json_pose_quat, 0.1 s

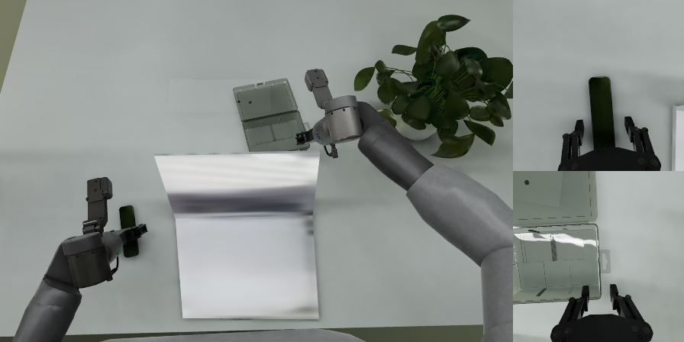R 541 -148 63, 31 8 -95, 22 -97 -1, 31. L 307 294 32, 38 9 -92, 24 -97 0, 60. Camera 147 3 858, 36 -2 -93, 0 -100 2
{"right": {"position": [0.541, -0.148, 0.063], "rotation": [0.021, -0.980, -0.110, -0.162], "gripper": 0.031}, "left": {"position": [0.307, 0.294, 0.032], "rotation": [0.022, -0.973, -0.117, -0.196], "gripper": 0.060}}

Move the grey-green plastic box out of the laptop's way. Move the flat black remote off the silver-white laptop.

{"right": {"position": [0.545, -0.145, 0.039], "rotation": [0.020, -0.981, -0.110, -0.159], "gripper": 0.030}, "left": {"position": [0.314, 0.296, 0.018], "rotation": [0.025, -0.973, -0.117, -0.197]}}
